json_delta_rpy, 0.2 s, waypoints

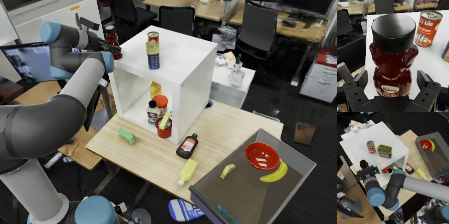R 563 300 470, 82 -21 -53, -25 -97 0, 76. Camera -135 -339 975, 62 32 -71, 46 -89 0

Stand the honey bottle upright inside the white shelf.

{"arm": {"position": {"x": 4.9, "y": -1.7, "z": 0.2}, "rotation": {"roll": 0.2, "pitch": -0.2, "yaw": 0.0}}}
